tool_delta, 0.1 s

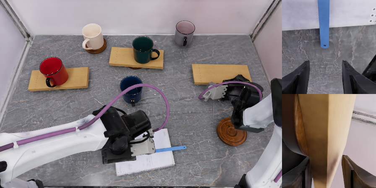R 405 695 455, 4 37 93, -1 -93 37, 33. L -106 657 143, -2 100 0, 12 0 -99, 36. Camera 718, 0 87 49, 100 1 0

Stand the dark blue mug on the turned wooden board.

R496485488498499502501 L500500500500500500501
